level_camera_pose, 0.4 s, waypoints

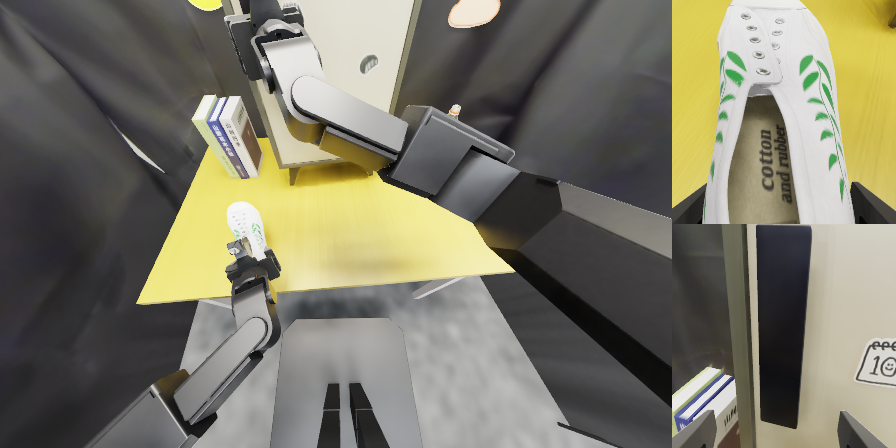R -132 107 454, -42 0 91, 91 -1 42, 60. L -227 486 194, -37 49 79, 91 0 42, 65. Base. Camera 601, -1 86 51, 100 1 0
R467527363458500591591499542060 L443622298463549579591500542065 B500500500

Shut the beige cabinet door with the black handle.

R465525372460500592592500540060 L443622298463549579591499542024
